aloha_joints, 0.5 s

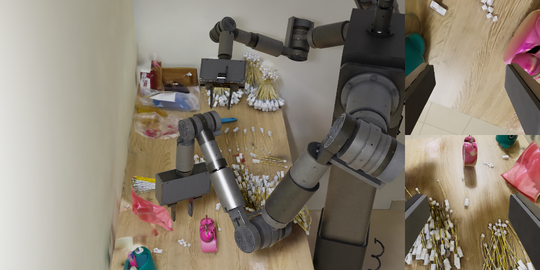R joints 150 -66 -128 -73 100 91 -60, 455 -111 293, -13 81 -58, 99 16 -1, 50. L joints -114 -90 125 -111 -15 127 7, 456 300 173, 6 0 -100, -75 -66 -4, 44. Camera 37 1524 1361, 23 -78 -58, -96 -28 0
[-1.990, -1.570, 2.177, -1.933, -0.259, 2.218, 0.119, 0.55, 2.624, -1.153, -2.229, -1.270, 1.750, 1.581, -1.054, 0.62]

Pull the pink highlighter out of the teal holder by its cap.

[-2.011, -1.444, 2.049, -1.909, -0.250, 2.111, -0.349, 0.55, 2.624, -1.153, -2.229, -1.270, 1.750, 1.581, -1.054, 0.63]
